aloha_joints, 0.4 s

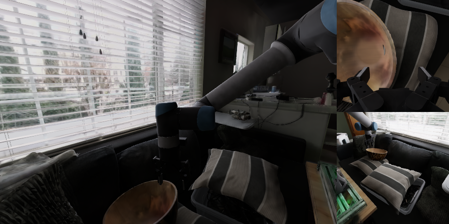R joints -157 -56 94 -123 -87 93, 519 380 358, -10 2 -99, -93 -34 9, 85. Camera 237 704 726, 66 -72 -21, -74 -67 -2
[-2.742, -0.970, 1.641, -2.155, -1.511, 1.617, 1.00]

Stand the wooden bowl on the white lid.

[-2.744, -0.944, 1.673, -2.220, -1.507, 1.615, 0.75]
